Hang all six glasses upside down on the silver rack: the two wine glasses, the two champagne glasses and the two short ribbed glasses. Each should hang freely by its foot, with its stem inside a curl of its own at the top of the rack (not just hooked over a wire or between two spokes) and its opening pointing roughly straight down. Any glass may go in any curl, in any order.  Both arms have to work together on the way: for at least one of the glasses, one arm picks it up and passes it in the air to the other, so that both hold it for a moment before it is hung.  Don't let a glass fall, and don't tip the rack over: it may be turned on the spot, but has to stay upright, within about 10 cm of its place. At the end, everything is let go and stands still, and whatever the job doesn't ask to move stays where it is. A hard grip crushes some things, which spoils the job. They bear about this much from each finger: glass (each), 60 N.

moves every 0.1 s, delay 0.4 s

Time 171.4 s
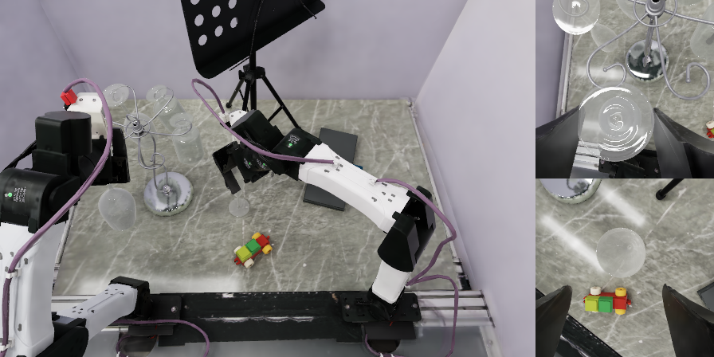C559 R491689365453575546576509564090 L425653349484561578599512511069

R512514500499500489500
R512513500499500489500
R511512499499500490500
R509509498499500492500
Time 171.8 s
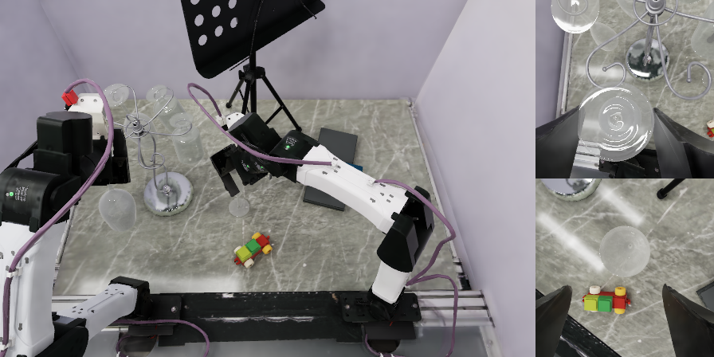C559 R490690365453575546576507565090 L425653349484562577599512511069

R507504497499500495500
R504501498
R502499499
hold
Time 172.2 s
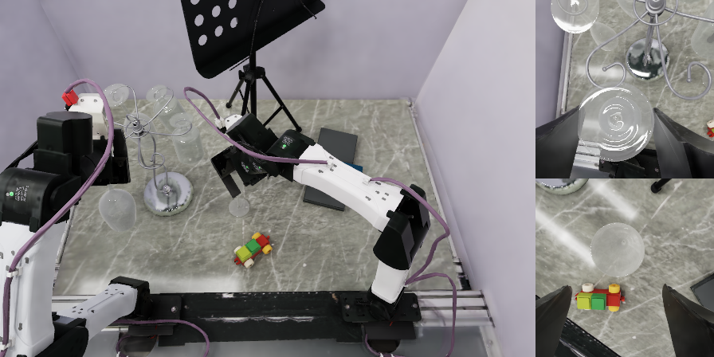C559 R492693365459578546576502565090 L425653349484562577599512511069

hold
hold
hold
hold
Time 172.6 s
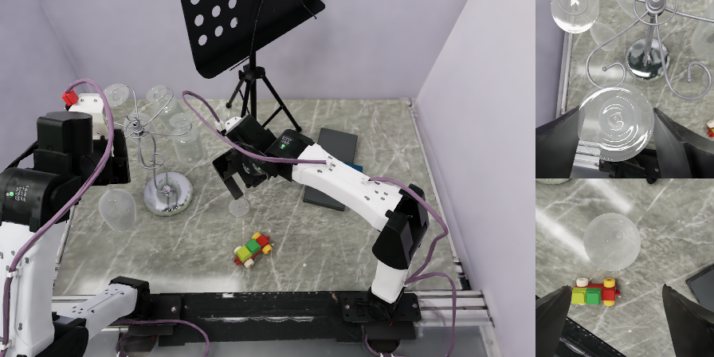C559 R494693364462580546576499565090 L425653349484562577599512511069

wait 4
R493506504500500501488 L504502506
R489513508500500501488 L508505513
R484521513500500501491 L510507519
R481527516 L509508522
R482526516 L506505523
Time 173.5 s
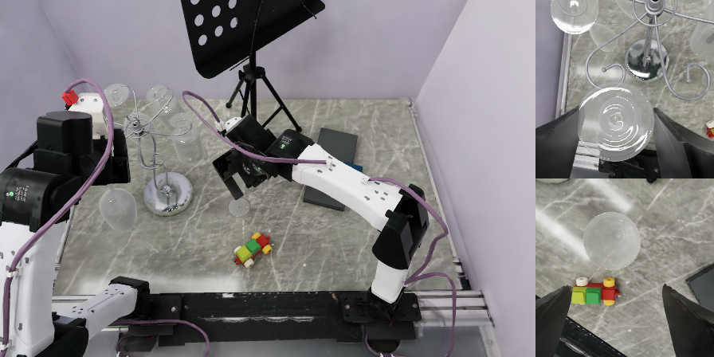C559 R494694364462581545576499565089 L425653349484561577599512511069

R484523514 L505503523501497500490
R486519512 L504501522501497500490
R488518511 L502498519502497500490
R492514508 L500497517503498500490
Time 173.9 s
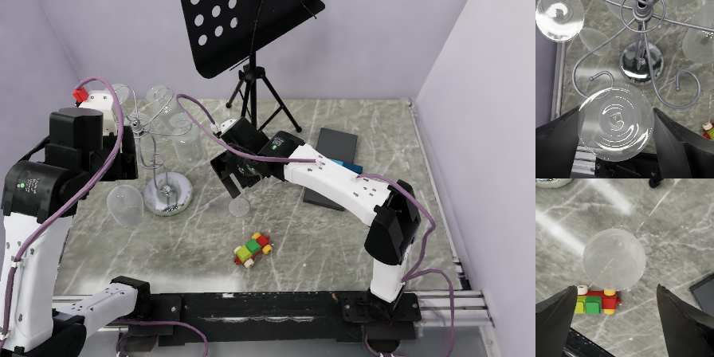C559 R490699367462581545576499565078 L429656353486562577599511509069

R496511506 L498497517503498501490
R499507504 L495495516503498501490
R500506503 L494496515
R501506502500499500460 L491497514
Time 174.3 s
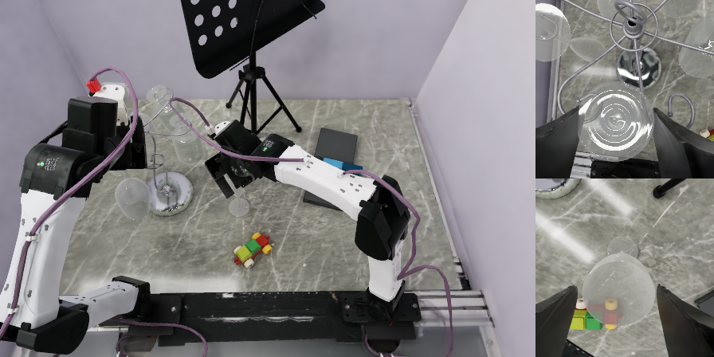C559 R487703370462580546576499565078 L430658360486564576599511509069

R501506502499499500460 L491496513
R501507501499500499466 L490494511
R502507500499500499482 L489493510
R501507499499500499482 L488493508
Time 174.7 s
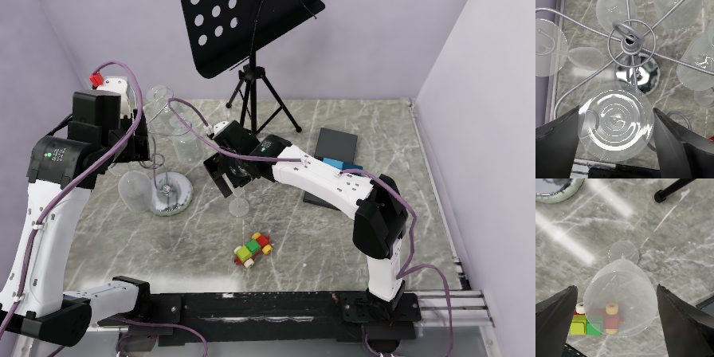C559 R485704371461580546576500565073 L430658365485563576599511511069

R502507499499500499482 L487492507
R502507498 L487492504502502501490
R503507497 L486492503502502501490
R503505497498500497490 L486492500502503501490
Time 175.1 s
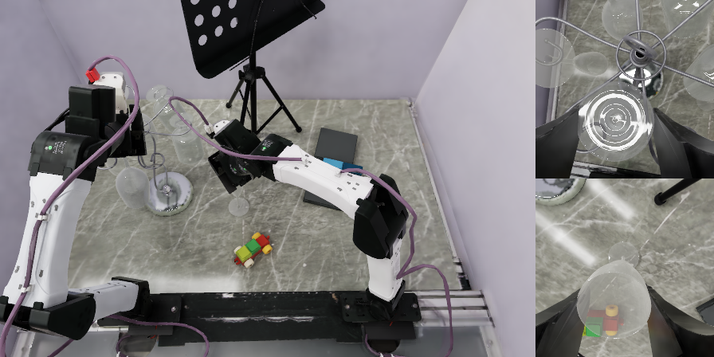C559 R485704372460579546576501565053 L427659368484563576599511513069

R504503496498500497490 L486492498502503502490
R504497496498500497490 L487491496502503502490
R504493496498500497490 L488491495502503502490
R504485496498500497490 L489490492502503501490
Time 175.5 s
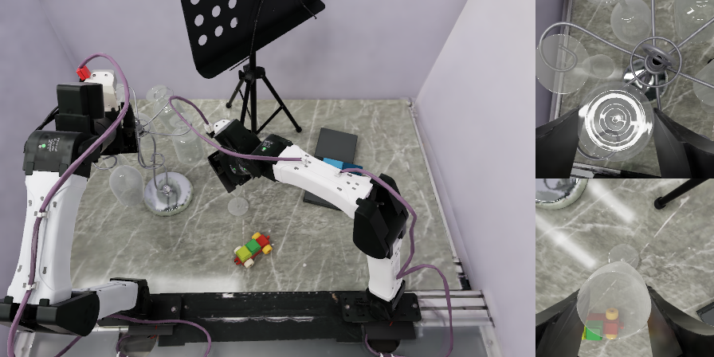C559 R484704372459578547576501565053 L423659369483563575599510513069

R504477496498500497490 L490489490502503501490
R504477496 L493489487503503501490
R502478498 L495489486503503502490
R501482498 L496489484502503502490
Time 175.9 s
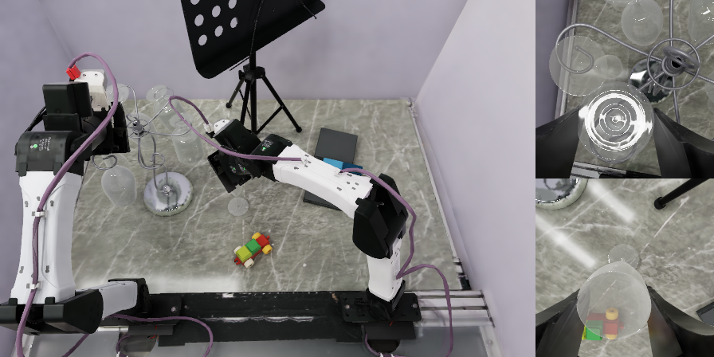C559 R485704372459579546576501565053 L418659369483564575599510514069

R500484499 L498492483501503502490
R498483500502500502490 L500495483
R497482501503500503490 L502497482
R497483502503500503490 L504498481
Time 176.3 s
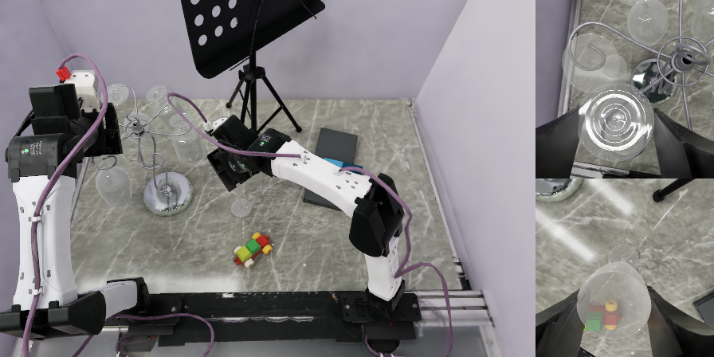C559 R486703371462581544576500565053 L416658367484562576599510513069

R498488501 L505499481
R500492500 L507500483
R501494499 L508501484499501501490
R501496499 L510502485501501501490
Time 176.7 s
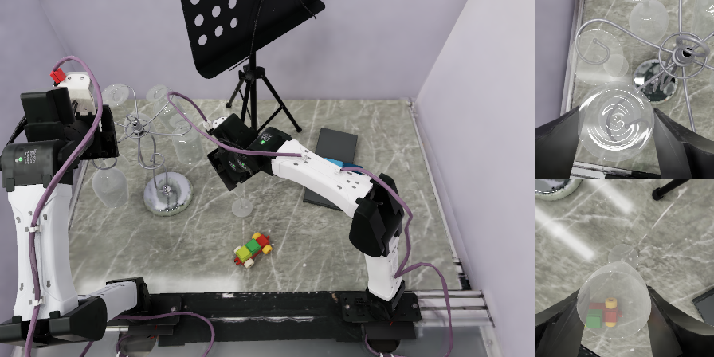C559 R486701371462581544576500565053 L416656365484560578599510513069

R501496500 L509502485503500502490
R501496500 L507501488505499502490
R502496500 L506499492508498502490
R501496500 L505499498509498502490
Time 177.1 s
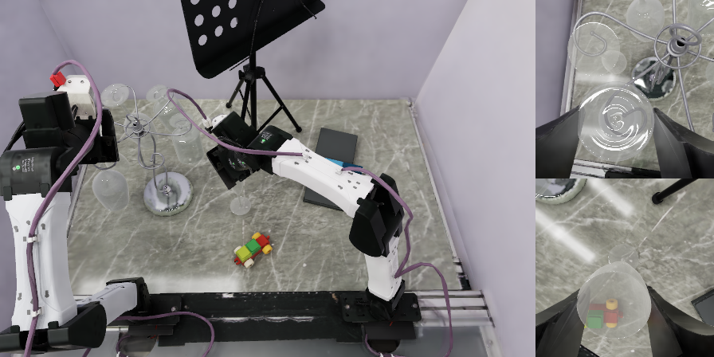C559 R485700372461581545576500565053 L417655362485560579599510511069

R501496500 L505501499509498501490
R501496500 L503501501509498501490
R501498500 L503501503508498501490
L502502505507498500490
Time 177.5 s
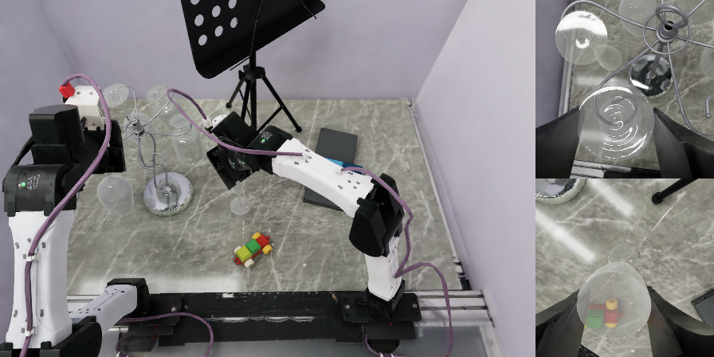C559 R485700372461581545576500565053 L421657358486557581599512509069

L501502506506498500490
R500502500 L500500505504498500490
R500502500 L499499503504498500490
R500502500 L499498502504499500490
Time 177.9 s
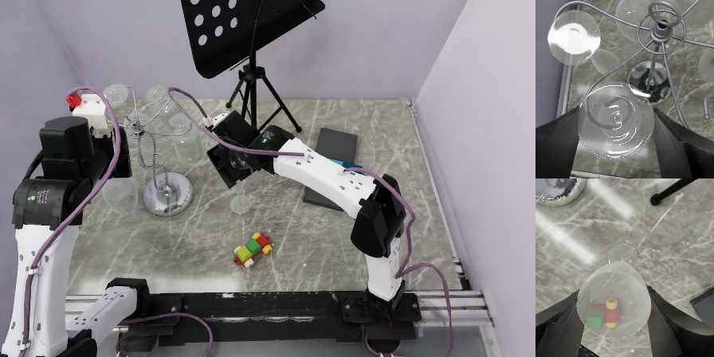C559 R486698372461580546576500565053 L422659359485552584599513510069

R500502500 L498502502504499500490
R500502500 L498502501503499500490
R500502500
R500502500
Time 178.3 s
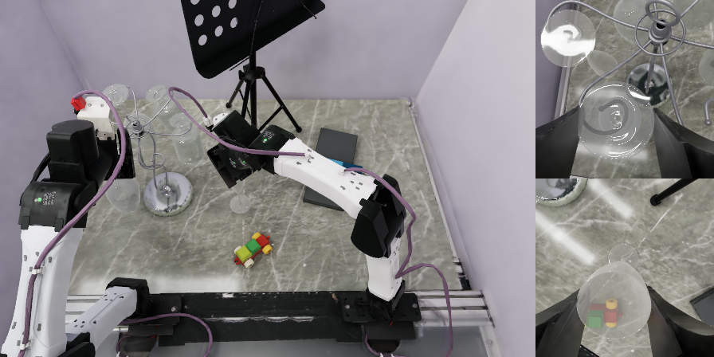C559 R486698372461580546576500565053 L423661360485550585599513510069

R500502500
R500502500
R500502500
R500502499
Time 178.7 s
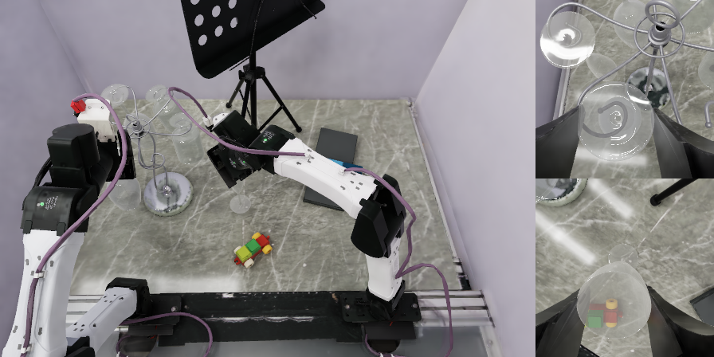C559 R486698372461580546576500565053 L423662360485548587599512510069

hold
hold
hold
hold
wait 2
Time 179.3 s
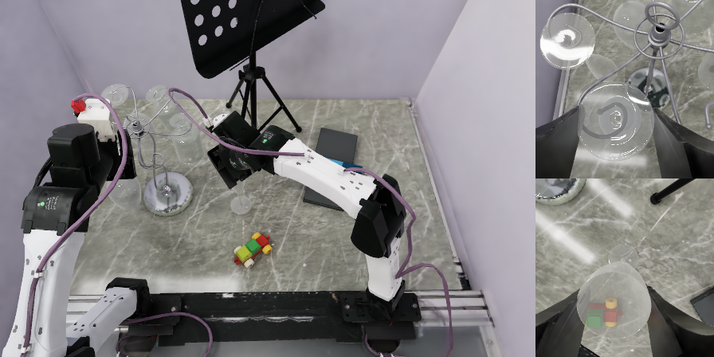C559 R486699372461580545576500565053 L423662360485547587599512510069

hold
R499497501500502504490 L499501499500499500516
R499495501499503508490 L499501499500499500516
R497490500499506514490 L500501499499499500514
R494483499498509520490
R489477499498512526490 L501489496
R485474499498513530490 L501478494
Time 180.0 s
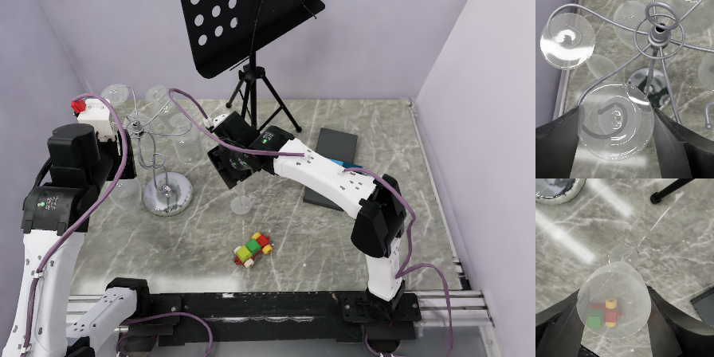C559 R486700371461580545576500565053 L423662360485547587599512511076

R481475497497514532490 L502468491500501498500
R478475496497514533490 L503461489
R477474496497514534490 L507472490499503491500
R476473496497513534490 L510484491497505485500
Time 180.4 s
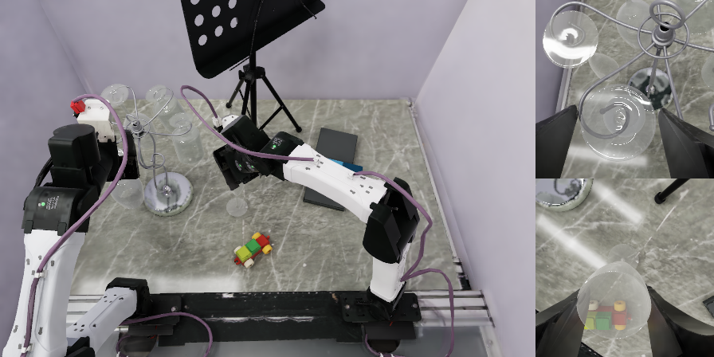C559 R487698370455576548580509560053 L422662360483548586598513512083

R477472495497512535490 L517492495495508479500
R476471494498512535490 L524493498495510475500
R477472491498511535490 L534490501497513472507
R479471490498511535490 L539488502497514471507
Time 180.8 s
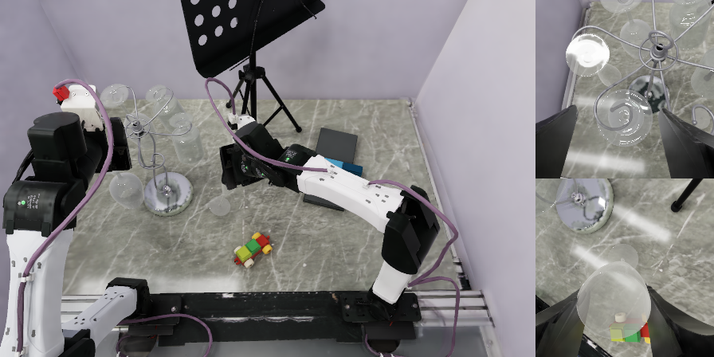C559 R485695368445564553582530548053 L422650358484544588599509513083

R484472491499512536490 L541486502498514470505
R488472492500512536490 L542484502498514470500
R492473491500512537490 L542480501498513470500
R494473491501511537490 L542479501498513470500
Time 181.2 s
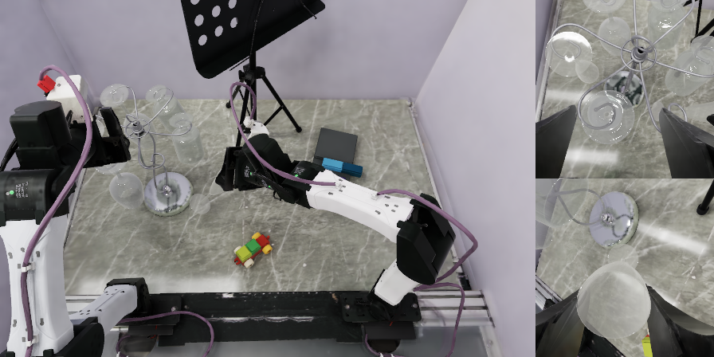C559 R481693365437551558577552538053 L426648360498549587599489508087

R498472490501510538490 L541478502498513470500
R501472488502510538490 L541479502497513470500
R505471487502509539490 L539475502499513470500
R508470486502509540490 L538471503500513470500
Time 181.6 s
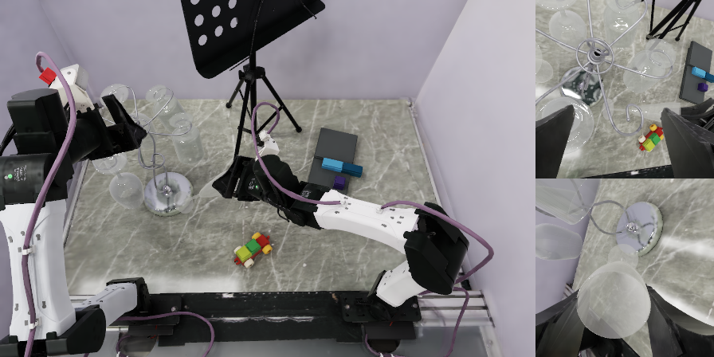C559 R480692361432535565565570530053 L436646363519550585593464499089

R513468485502508540490 L537470503501514470500
R517466485502508541490 L536471503500514471500
R522462485502507541490 L532476502499514472500
R526460486502506541490 L528482501498514473500
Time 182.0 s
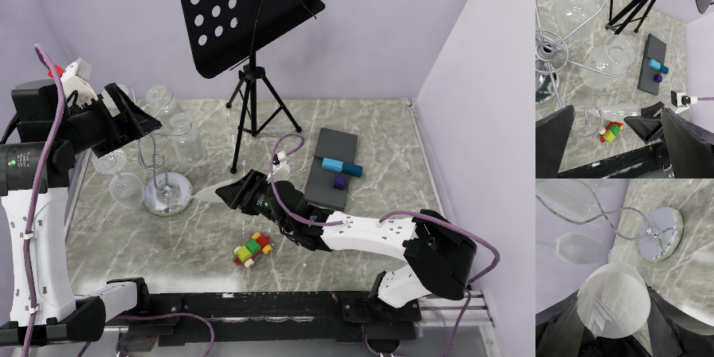C559 R482693356431517571547585525053 L445643364538547580581441496089

R529457489501504541490 L522488499497513477500
R531456491500502540490 L518489496498512480500
R528451497498501539490 L512488495501509486500
R524448501497499536490 L508489494502507491500
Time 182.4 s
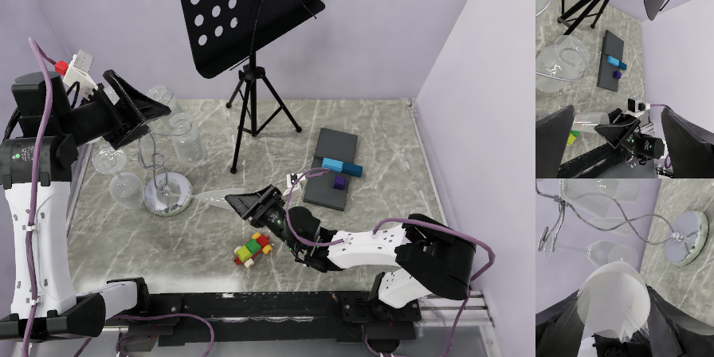C559 R488691351435497576523594523053 L453637366555535575563423490089

R517456503497498528490 L506489493503506495500
R513458504497497524490 L504489492503505497500
R510462507496497521490 L503491492503504498500
R506466508496497518490 L503492493503504498500
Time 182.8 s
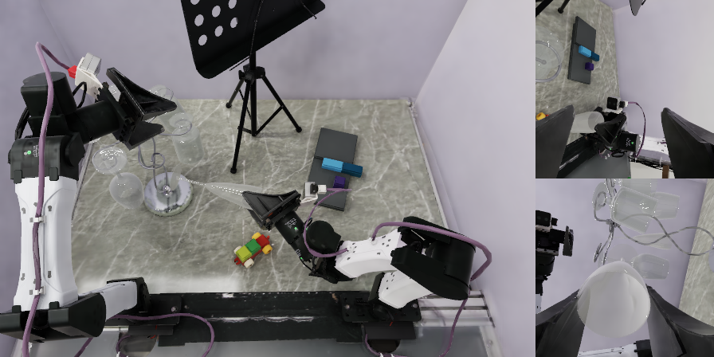C559 R496681348442477578493597523053 L457637367566529570548413491089

R503468508496497516490 L503493494503503499500
R500477506497497511490 L502495495502502499500
R498483506497497508490 L501498498
R497487506497497506490
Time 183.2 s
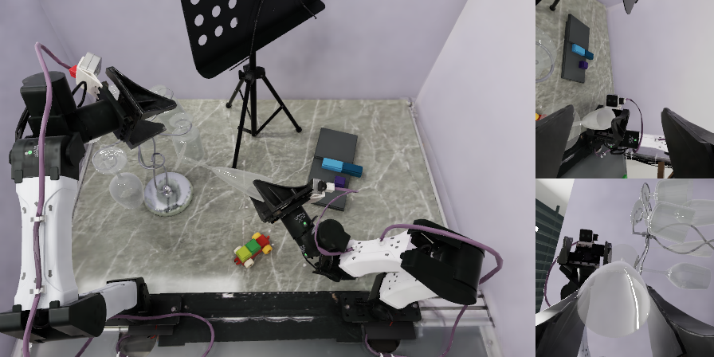C559 R501671350448467579473594521053 L458636367568526569545411489089

R497487506497497506490
R497485505497497506490 L499502501
R497485505498497506490 L499502501
R497485505498497506490 L499502501
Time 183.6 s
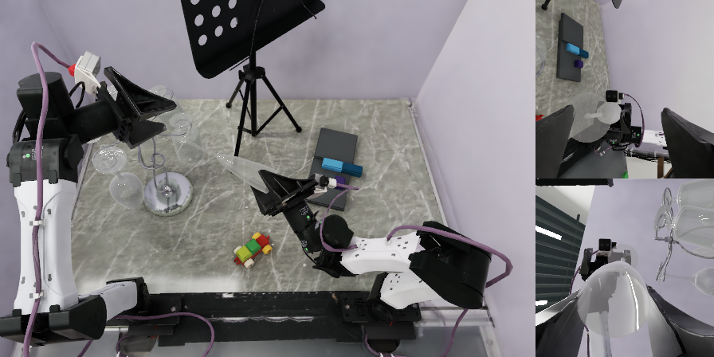C559 R503664351451464579463591519053 L459634365570523568544411486089

R496488505498498505490 L500502501
R495491503498497504490 L500502501
R495493502499498503490 L500502501
R496494502499498503490 L500502501
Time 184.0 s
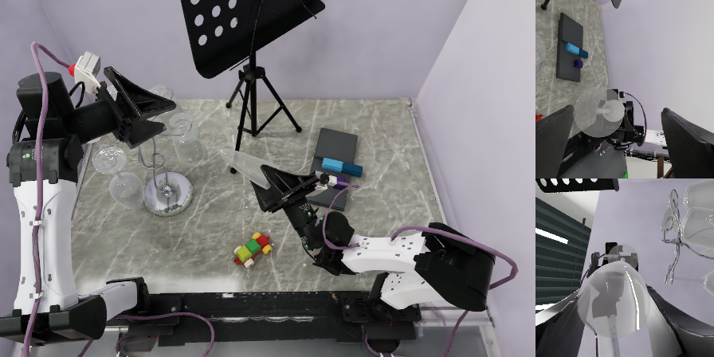C559 R504661352453463580459590517053 L459634365570523568543411486089

R496493502500498503490 L500502501
R496494502500498502490 L500502501
R496495502
R496498501
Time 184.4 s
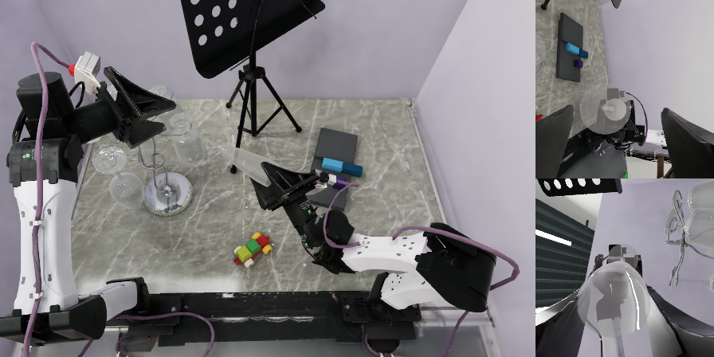C559 R504660353453463580457589516053 L459634365570523568543411486089

R496502500
R496504500
R496504500
R497503500
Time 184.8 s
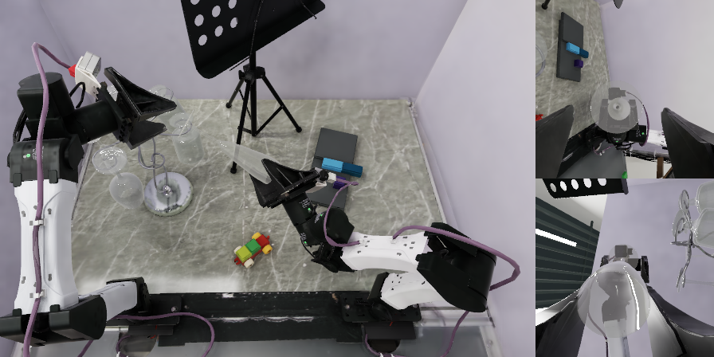C559 R504658353454461580455588516053 L459635365570524568543411486089

R498503500
hold
hold
hold
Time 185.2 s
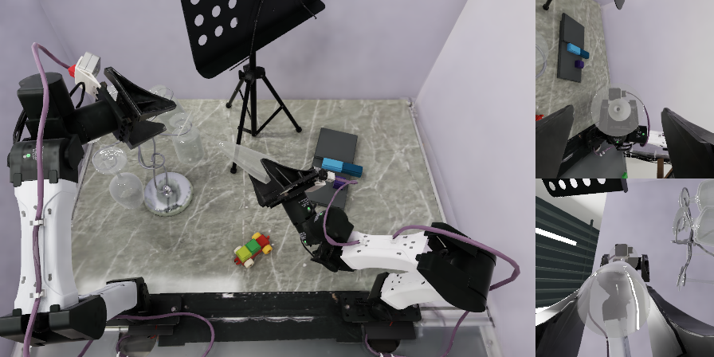C559 R503658353453462579455588516053 L458635365569524568544411487089

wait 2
L505503499501499500500
L510507498501498499500
L513509499501497499500
L514506499502497499500
L511502502503496499500
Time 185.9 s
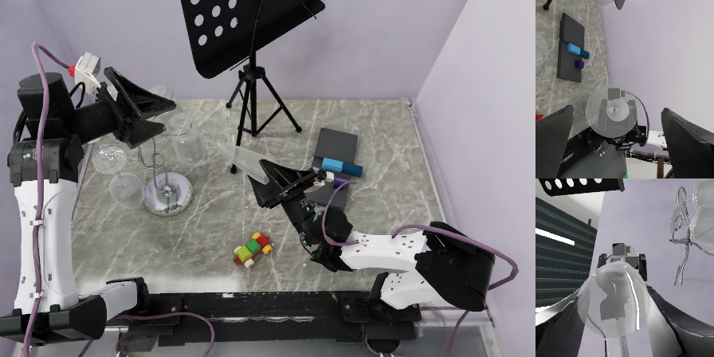C559 R503659353452462579455588515053 L458635366569524568544411487089

L506500504502497499500
L505499505502497499500
L505499505
L508501505
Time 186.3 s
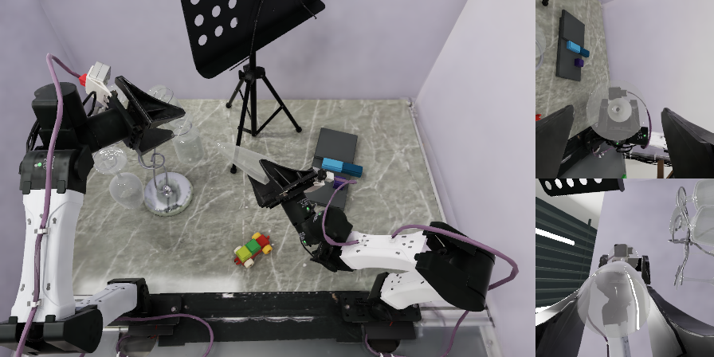C559 R503659353452462579455588515053 L462639364569524569543411488089

L509501504
L507499503
L504499503
L502499502
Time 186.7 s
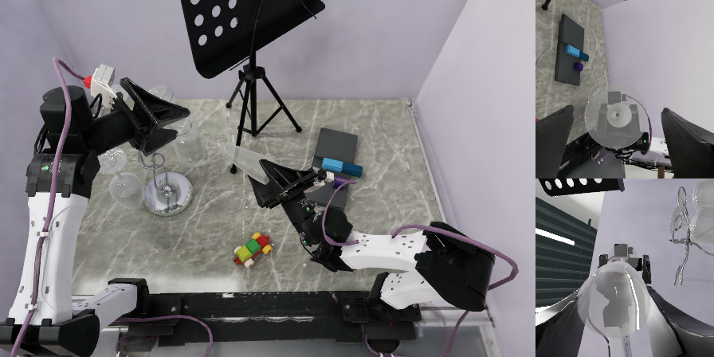C559 R503659353452462579455588515053 L464640365567523570543410488089

L501498501
L501498500
L502498500501501500460
L502498500501501500460
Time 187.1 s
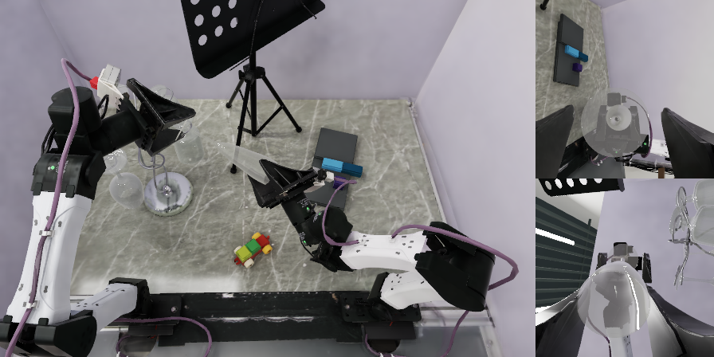C559 R503659353452462579455588515053 L466640366567523571543411488089

L502498500501501500467
L501498500501500500484
L501498500501500500484
L501498499501501500484
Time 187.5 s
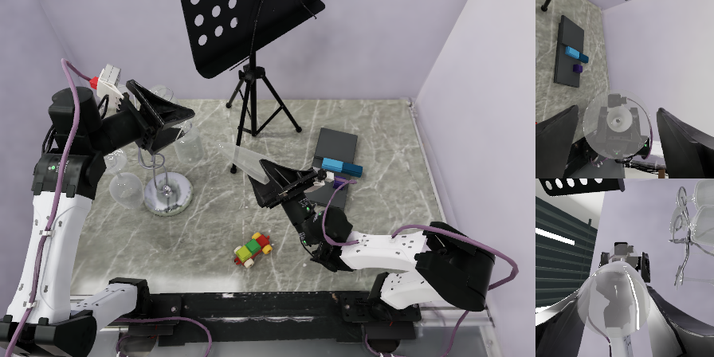C559 R503659353452462579455588515053 L466640366567523571543410488071

hold
hold
hold
hold
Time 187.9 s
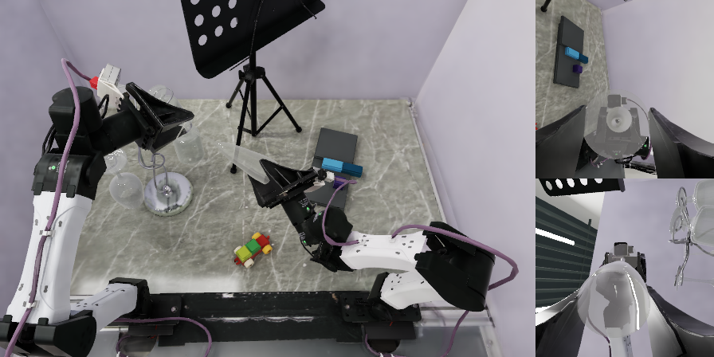C559 R503659353453462579455588515053 L466640366567522571543410488063

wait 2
R500501500500500500538
R500502500500500500538
R500505500499500500533
R499510501
R508516498
R518522496
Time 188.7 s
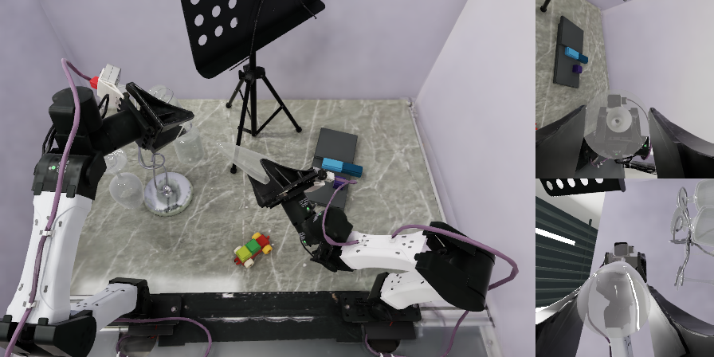C559 R503658353453461579455588516072 L466640366567522571543410488063

R529527492
R537522489
R538515486 L500501500501500504490
R535513486502498502500 L501502500502501507490
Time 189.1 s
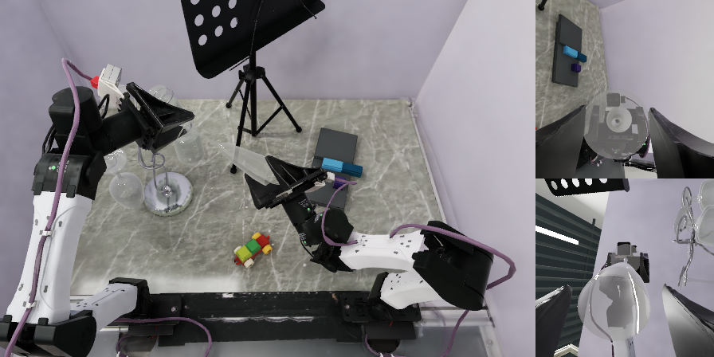C559 R504660353453461579454587516090 L467640366568522570542410487063

R521509490501497501500 L501504499503503512490
R510506493501497500500 L501507498503504516490
R501501495500497500500 L498514497504505520490
R499502496 L497519495504506523490
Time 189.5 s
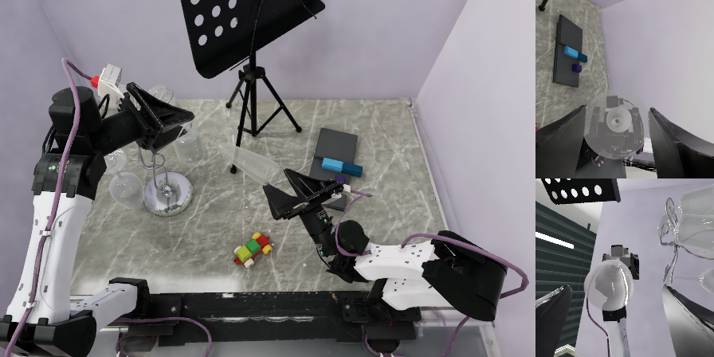C559 R513667351454463581456589515090 L467640366568522570543411487063

R499503497 L495523493505506525490
R499504497 L494523492506507526490
R499504497 L493524492506507526490
R498506499 L491524492507507526490
